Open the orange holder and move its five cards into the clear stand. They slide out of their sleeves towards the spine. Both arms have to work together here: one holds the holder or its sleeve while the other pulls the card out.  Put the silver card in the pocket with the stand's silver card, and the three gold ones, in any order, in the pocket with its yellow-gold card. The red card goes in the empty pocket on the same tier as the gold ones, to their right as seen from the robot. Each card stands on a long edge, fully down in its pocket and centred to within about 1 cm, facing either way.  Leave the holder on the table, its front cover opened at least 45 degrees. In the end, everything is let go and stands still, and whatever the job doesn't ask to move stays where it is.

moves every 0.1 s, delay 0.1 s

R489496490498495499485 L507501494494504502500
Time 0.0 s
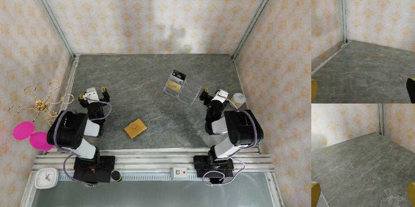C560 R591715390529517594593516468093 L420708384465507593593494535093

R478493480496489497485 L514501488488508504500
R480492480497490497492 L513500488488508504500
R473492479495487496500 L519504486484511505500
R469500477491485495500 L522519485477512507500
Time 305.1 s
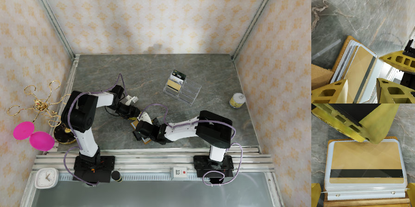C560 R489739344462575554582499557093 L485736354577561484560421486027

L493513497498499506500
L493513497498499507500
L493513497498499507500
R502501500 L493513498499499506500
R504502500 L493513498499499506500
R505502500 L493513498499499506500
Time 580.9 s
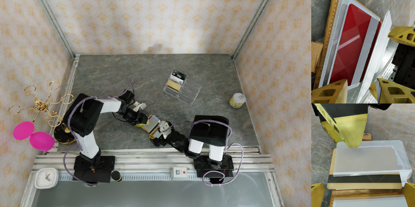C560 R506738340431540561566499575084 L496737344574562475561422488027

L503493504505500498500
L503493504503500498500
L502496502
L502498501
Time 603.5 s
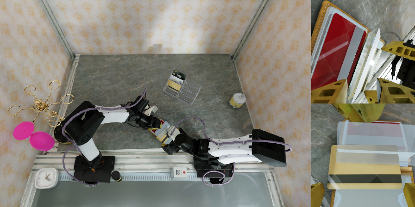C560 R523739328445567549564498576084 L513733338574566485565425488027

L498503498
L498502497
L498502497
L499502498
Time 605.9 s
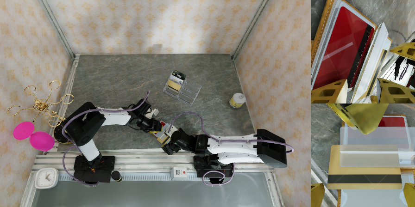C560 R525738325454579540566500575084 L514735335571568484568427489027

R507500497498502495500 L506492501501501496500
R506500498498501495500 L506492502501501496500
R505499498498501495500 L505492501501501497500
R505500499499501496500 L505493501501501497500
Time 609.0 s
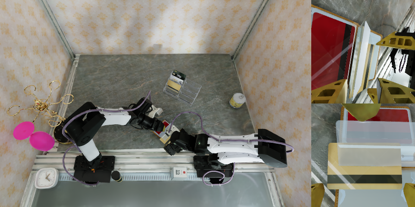C560 R528739325460583540568497574085 L518731334577561482554422468028

R494497499500499503500 L509509499507508495500
R494497500500499503500 L508509499505506496500
R494496500500499503500 L506509499504505497500
R494496500500499503500 L506509499503504498500
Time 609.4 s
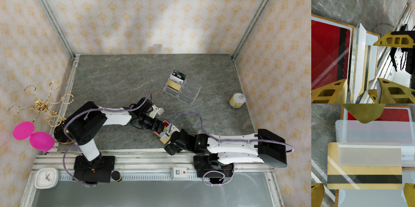C560 R528739325461583540568497574085 L519731334578559481550422462028

R494497500500499503500 L505509499502504498500
R494497500500499503500 L505509499502503498500
R495497500500499503500 L505509499502503498500
R496497501 L504508499502503499500
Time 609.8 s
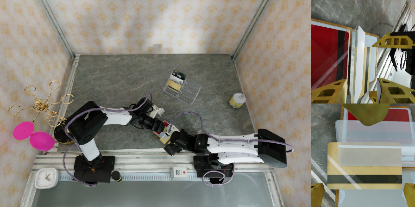C560 R528739324460583539567498574085 L519731335579558481548422460028

R498498502 L501507498
R499498502 L499506498
R500498502 L498505498
R500498502 L498504498
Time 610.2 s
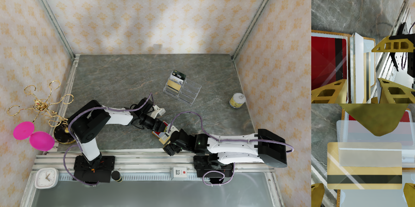C560 R527739324458583538567500575085 L520732335580557480546422458028

R500499502 L498504499
R500499502 L498504499
R500499502 L498504499
L498503499
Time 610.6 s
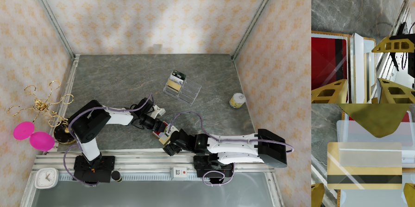C560 R526738324457582538566500575085 L521732335579557480546422457028

L498503499
R503501500 L498502499
R503501500 L498502499
R503501500 L498502499
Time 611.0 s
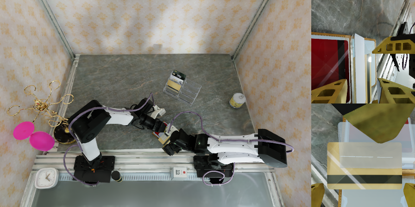C560 R526738324456582538566500575085 L521732335579558480546422457028

R504502500 L498502499
R504502500 L498502499
R504502500 L498502499
R504502500 L497501499498499502472
R504502500 L497501500498499502472
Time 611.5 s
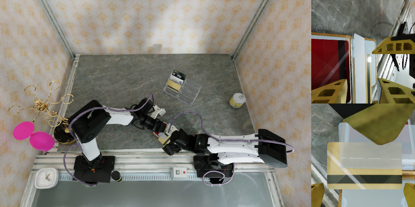C560 R526738324456581538566500575085 L520733335579559481547423457019

R504502500 L499496497498501499489
R502501501 L496501498500500501494
L493506500
L493507500502499503500
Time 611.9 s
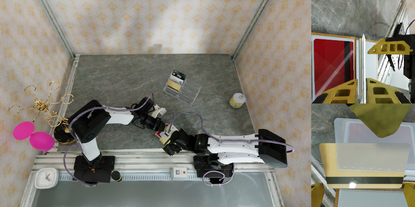C560 R526738324457582538566500575085 L522731334580556478545420459004

L493507500502499503500
L493507500502499503497
L493507500502499503497
L493507500502499503497
L493506500502499503497
L493507500501499503497
R502501500 L494507500
R502502500 L495507499
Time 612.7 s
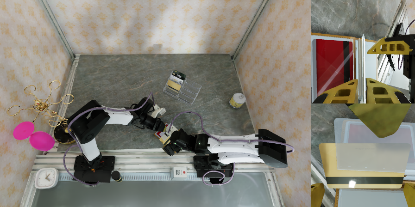C560 R526738324456581538565499576085 L521730334580556479545421459004

R502502500 L496506500
R502502500 L496506500
R502502500 L496506500
R502502500 L496506500
R502501500 L496506500
R502501500 L496506500
R502501500 L496506500
R502501499 L496506500
R502501499 L496506500
R502501499 L496506500
R500500501 L495506502499500501497
R498500503 L493505504498499499497
R495499505500500500500 L491505506497499498497
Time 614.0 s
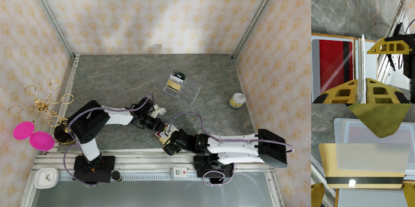C560 R526738324457582538565499576085 L521731334580556479544421458004

R493498507 L490505507496499497497
R491497509501499501500 L488504510495499496497
R490497511501498502500 L487504511494498495497
R489497512502497503500 L486505513493498494497
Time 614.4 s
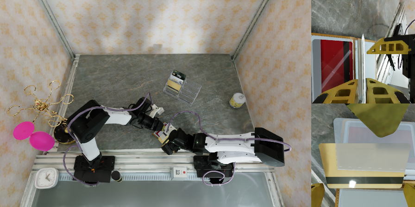C560 R523738326456581538565499576085 L518731336582553480543419460004

R489497513503497504500 L485506513493497494497
R488498514504496506500 L484507514492497494497
R486498515506495507500 L482508515492496494497
R486499516507495508500 L482508515492496494497
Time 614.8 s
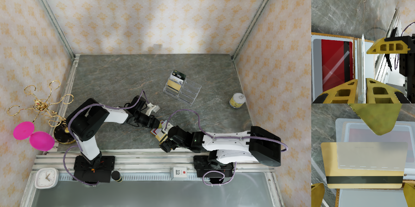C560 R520738329453579539563500578084 L515731339585548481540415464004

R486499516507495509500 L482508514492496494497
R487499515507495509500 L483507513493496495497
R487498515507495508500 L484506513493496495497
R488497514507495508500 L485505512493496496497
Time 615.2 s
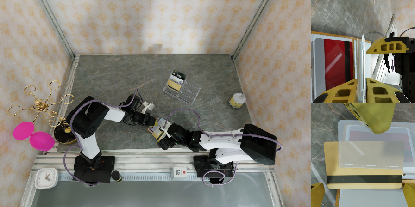C560 R516738332446574540560500580084 L510732343588544483537412470004

R489497514507495508500 L487504512494497496497
R493496511506496506500 L490503509495498496497
R493496510506497506500 L491503508495498496497
R494495509506497506500 L492502507495498496497
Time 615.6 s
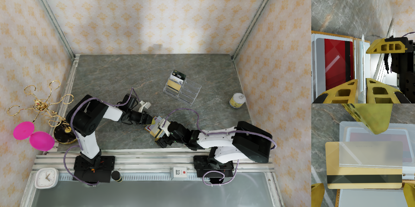C560 R513738335441570540557501582084 L506733345589542485537411473004

R493496510506497506500 L491503508495498496497
R493495511506496506500 L491502508496498496497
R493495511506496506500 L491502509496498496497
R494495510506497506500 L492501508496498496497
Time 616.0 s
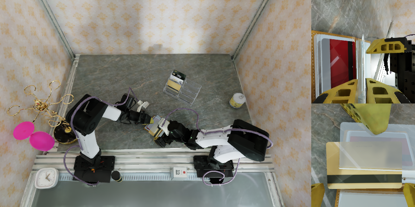C560 R512739337438568540555501583084 L504733347590541486537411475003

R496494508506498505500 L495501506496499496497
R497494506505498504500 L496501504497500497497
R499494505505499504500 L498501503497500497497
R499494505504499504500 L498501503497500497497
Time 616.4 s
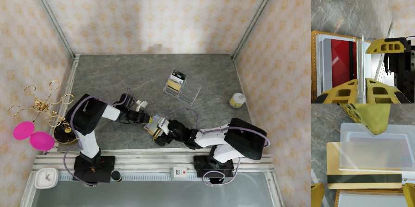C560 R511739338437567540554501584084 L503733348591540487537410475003

R499494505504499503500 L498501503497500497497
R499494505504499503500 L498501503497500497497
R498495505504499503500 L498501503496500497497
R498495505504499503500 L498501503496500497497
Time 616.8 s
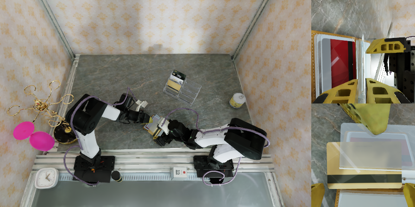C560 R511739338437566540554501584084 L503733348591540487536410475003

R498495504503499503500 L498501503496500497497
R498495503503499502500 L498502502496500497497
R498495503502499502500 L498502502496500497497
R498496502 L497502501496500497497
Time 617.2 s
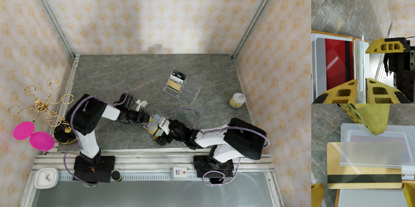C560 R511739338436565541553500585084 L503733348591540488536410475003

R498496502 L497502501496500498497
R498496502 L497502501495500498497
R498496502 L497502501495500498497
R498496502 L497502501495500498497
R498496502 L498502501496501498497
R498496502 L498502501496500498497
R498496501 L498502501496500498497
R498496501 L498502501496500497497
R498496502 L498502501495501498497
R499496501 L497502501495501498497
R499496500 L496501502496501498497
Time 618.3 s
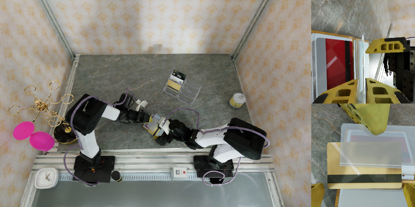C560 R511738338435564541553500585084 L503733348591540488536410475003

R500496500 L495500503496500497497
R501496499 L495499504496501497497
R502496498 L494498504496501498497
R503497497 L493498505496501498497
R504498497 L493498505496500498497
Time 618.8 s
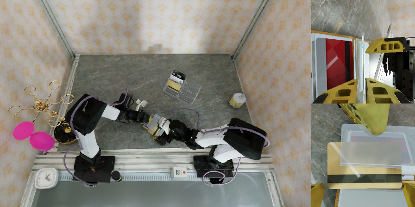C560 R511738339434563541553500585084 L503733349591539488535410475003

R506499496 L492497506497500498497
R507500495 L491497507497500498497
R508500494 L491497508
R509502494 L490497509
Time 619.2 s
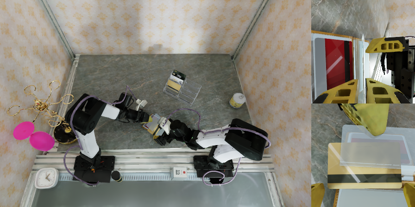C560 R510736338433561542553500585084 L503731348592538485534409476003

R511505493 L489498509
R512507492499501497500 L487498511
R513508491498501496500 L487498512
R514510492498501495500 L487499512501497501497
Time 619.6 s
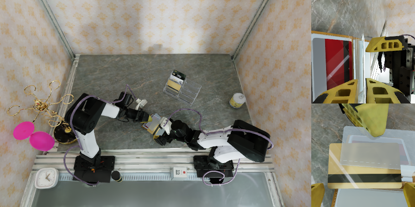C560 R510734338430558542552500586084 L502730348592536482531408478004

R514512493497502494500 L488500513501496501497
R515514493497502493500 L489502513502496502497
R515515494497502493500 L489503514502496502497
R515515494497502493500 L490503514502496502497
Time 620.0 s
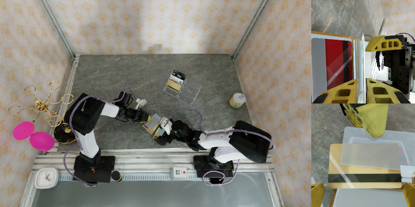C560 R510734338430558542551501586084 L502729348592535481531407478004

R515515494497502493500 L490503514502495502497
R515515495497502493500 L490503515502495501497
R515515494497502493500 L490503515503495501497
R515515494497502493500 L490503514503495501497
R515515495497502493500 L490503515502495502497
R515515495497503493500 L490503515502495502497
R515515495497503493500 L490503515502495501497
R515515495497502493500 L490503515502495501497
R500500500500500500500 L500500500500500500497
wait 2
L499500502
L499500502500499500514
L499501503
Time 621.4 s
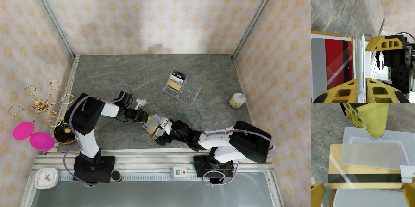C560 R510734337430558541551501586084 L502730347592535481531408478005

L499500503
R497498497 L502493506499499498490
R496498497 L503492506499499498490
R496498497 L503492506499499498495
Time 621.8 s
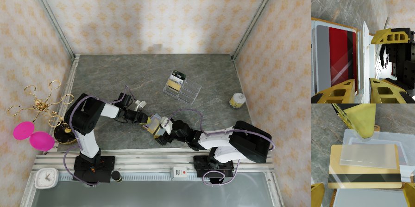C560 R511734338431558542553500585084 L501732346591538481533408477009

R497498499 L503493506
R497498499 L503493506
R497498499 L502494506
R497498499 L502494506501500498507
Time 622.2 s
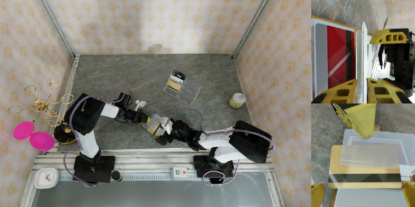C560 R511734338431558543553500585084 L501731346591537481533408479005

R497498498 L502495505
R497498498 L502496504
R497499497 L501497502
R497499496 L501497501
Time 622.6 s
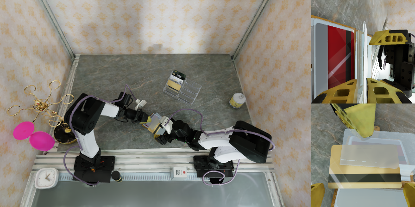C560 R511734339432558545554499584084 L501731347591537482533408479005

R497499497 L501498501
R497499497 L501498501
R497499497 L501498501
R497499497 L501498501
R497499497 L501498501
R497500497 L501498501
R498500497
R498500497
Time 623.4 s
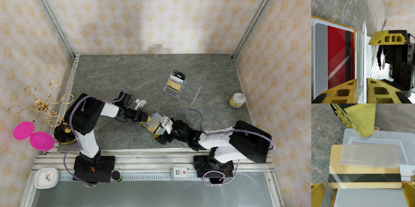C560 R511734339431558545554499584084 L501730347591536482532408479005

R498500497
R498500497
R498500497
R499501497
R499501497
R499501497
R500503497 L500502501
R500505498 L500505501
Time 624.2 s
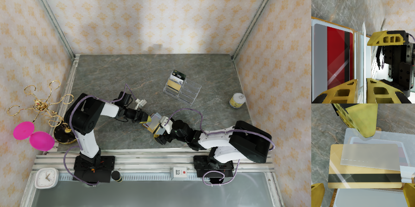C560 R511734339431558544554500584084 L501730347592535481532407479005

R501506497 L499506502
R501507497 L499506502
R502508498 L498506503
R503508497 L497505504
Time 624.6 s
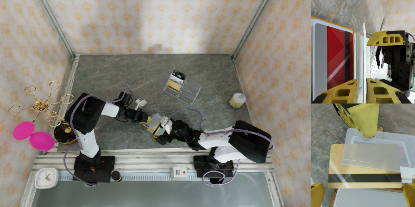C560 R511734339431558543553500585084 L501730347592535480531407480005

R505508497 L497504505
R506508496 L496503505
R508509494 L495504506
R509510493 L494504507502499502500
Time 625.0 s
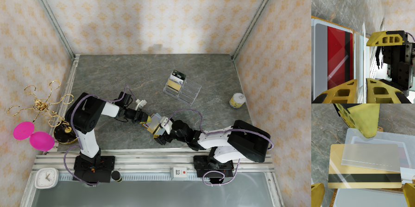C560 R510734339430557543553501585084 L501730347592534480530407480004

R509511493 L494505506502498502500
R509511493 L494506506502498502500
R509512493 L494507506502498503514
R509512493 L494507506502497503500
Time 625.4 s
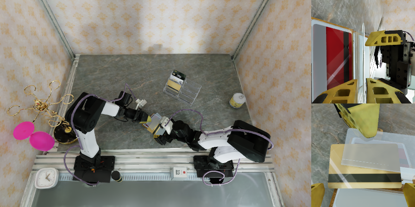C560 R510734338429556543552501585084 L501729348592533479529406480007

R511512497500502497500 L494508503501498503496
R515510508502506497500 L495512493498499504489
R514507511503507497500 L496511490497500503500
R509502512503507499500 L497510490495500503500
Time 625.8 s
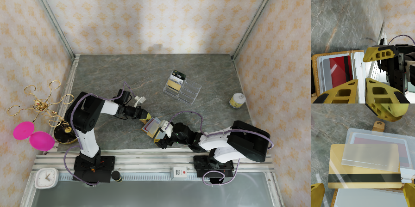C560 R511737333427558536547504588084 L501729351592534484530408475003

R505499511503506500500 L497508490495501502500
R505500510503505499500 L499505493496501502500
R504500507502504499500 L499503494497501501500
R502499504 L499502495
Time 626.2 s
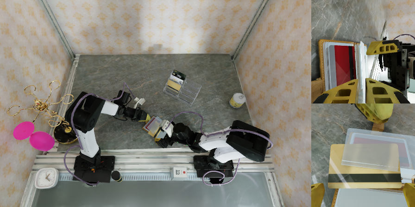C560 R512737335429558540550501586084 L500731350592536483532408477003

L499501496
L500500498
hold
hold
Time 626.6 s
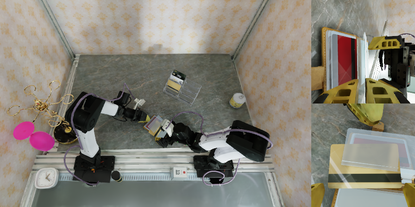C560 R512737336430558542552500585084 L499732349591536482532408479003

hold
hold
L502499499499503500511
L503500497498505501511
L505500497498507501505
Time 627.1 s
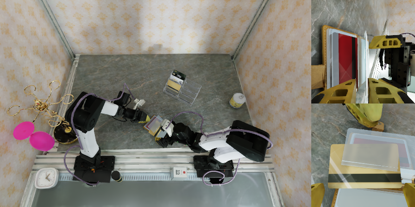C560 R512737336430558542552500585084 L499733348591537480533408480014

L506498497499507500500
L507498494499507500500
L508498492498507500500
L508498491498506500500
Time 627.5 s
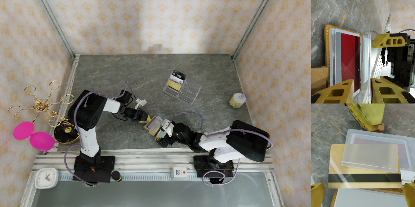C560 R512737336430558542552500585084 L500733348589539476534408478014

L509498491498506499500
L507498493499505499500
L509498493499504499500
L510499491499504499500
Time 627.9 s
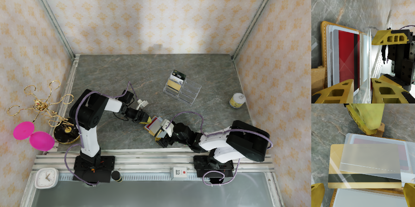C560 R513737336431558542552500585084 L501734347588539473534408478014

L511499491499504499500
R498499500 L510499491498503499500
R498499500 L509499492498503499500
R498499500 L508499493498503499500
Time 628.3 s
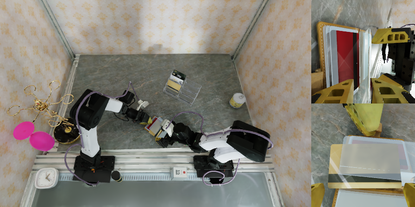C560 R513737336431559542552500585084 L502734346588539472534409478013

R498498501 L508498493499503499500
R498498501 L508498493499503499500
R498498501 L508498494499503499500
R498498500 L506498496
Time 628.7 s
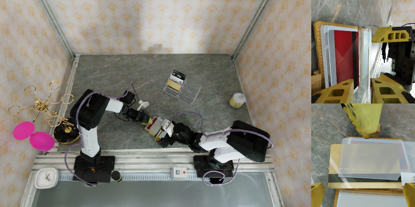C560 R513737336431559543552500585084 L502734345587539471534409478013

R498498500 L505498497
R498498500 L505497497
R498498501 L505497498
R498498501 L505497498
R498498501 L504497498
R497498500 L504497498
R497498500 L504497498
R497497501 L504497498
R498497501 L504497498
R498498501 L504497498
R497498500 L504497498
R497498500 L503495500
R497497500 L501494502
R498497501 L501493502
R498498501 L501492503
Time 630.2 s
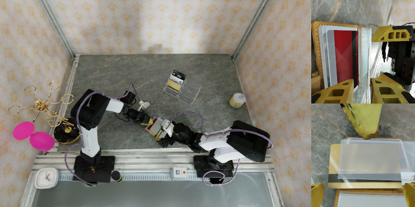C560 R513737336431559543553499585084 L502735345587540470534408479013

R498498501 L503493501
R498498501 L505493500501501497500
R498498501 L507494498501501497500
R498498501 L508495496
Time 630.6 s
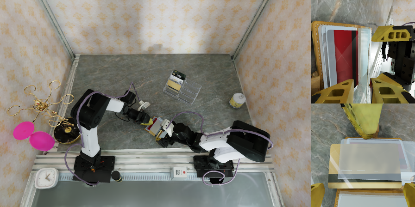C560 R513737336431559543553499585084 L503734345587540470535408480013

R497498500 L510495495501501497500
R497498500 L510496494502501497500
R496497500 L511496494502502497500
R496496500 L510496493502502497500
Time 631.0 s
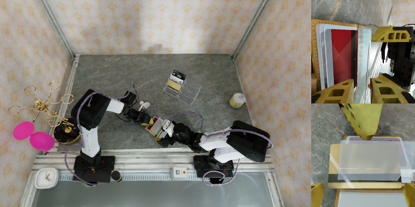C560 R513737337431558543553499585084 L506735342586539468534408479013

R497499499 L502497502
R498500499 L498497506501497498500
L498497506502498499500
L497497506
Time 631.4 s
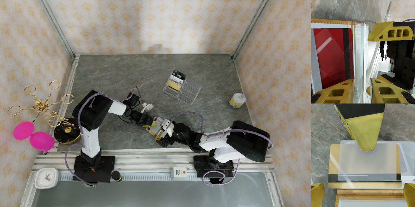C560 R513737337431558543553499585084 L507734342586538467533408480013

L497497506
L497497506
L497497506
L498497505
L499497504
L499498503
L499498503
L499498503
L499498503
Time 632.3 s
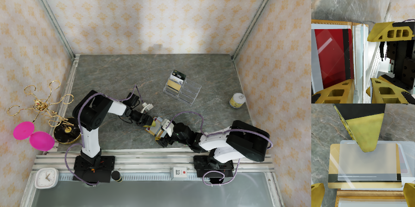C560 R513737337431558543553500585084 L507734342587538467533408479013

L499498502
R502501500 L499499501
R502501501
R503501502
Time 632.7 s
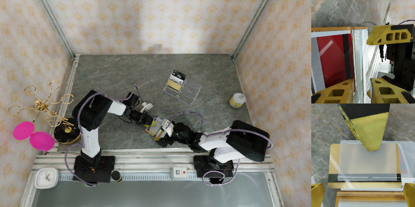C560 R512736336430558542551501586084 L506734342587538468532408479013

R503501502
R503501502 L499498501500500500486
R502501501 L498497501500500500486
R502502501 L499495500499500499493
